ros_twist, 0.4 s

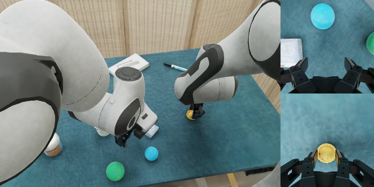R 478 -265 41, 0 0 -100, -100 0 0, 38. L 365 -1 57, -1 1 -100, -73 68 1, 76. Camera -29 -12 771, 65 -4 -76, -6 -100 0

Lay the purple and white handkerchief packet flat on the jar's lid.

right_twist: {linear: {x: -0.002, y: -0.016, z: 0.096}, angular: {x: 0.00, y: 0.00, z: 0.00}}
right_gripper: {position: 0.042}
left_twist: {linear: {x: 0.016, y: -0.018, z: 0.003}, angular: {x: 0.00, y: 0.00, z: 0.00}}
left_gripper: {position: 0.076}
